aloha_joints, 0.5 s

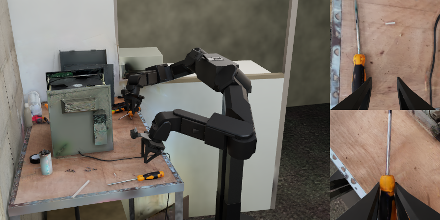R joints -37 61 44 -118 -75 0 70, 480 -221 65, 25 41 -88, 73 -68 -12, 22. L joints 44 -63 -49 117 77 46 -67, 534 320 73, 41 -13 -90, 1 -99 15, 39. Torso joints 20. Base. Camera 845 1683 783, -26 -90 -34, -96 28 0
[0.765, -1.107, -0.849, 2.038, 1.350, 0.803, -1.172, 0.39, -0.652, 1.063, 0.768, -2.062, -1.314, 0.004, 1.225, 0.22, 0.020, 0.000, 0.000, 0.000]

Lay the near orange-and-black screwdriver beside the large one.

[0.662, -1.077, -0.720, 2.208, 1.457, 0.943, -1.028, 0.44, -0.654, 1.020, 0.741, -2.075, -1.428, -0.081, 1.177, 0.00, 0.020, 0.000, 0.000, 0.001]
